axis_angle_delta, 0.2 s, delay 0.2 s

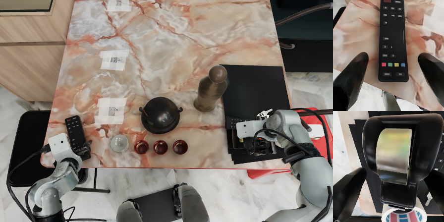R 236 -359 394, -2 1 -100, 97 -25 -2, 74. L 358 212 379, 63 8 -77, 14 -99 2, 68. Camera 144 -33 1080, 35 -9 -93, -25 -97 0

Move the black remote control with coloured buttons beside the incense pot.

right position: -0.3 0.2 4.2; rotation: 0.68 -0.73 -0.05 4.7; gripper: 7.5
left position: 0.6 0.2 -2.7; rotation: 0.55 -0.17 0.81 0.9; gripper: 6.7
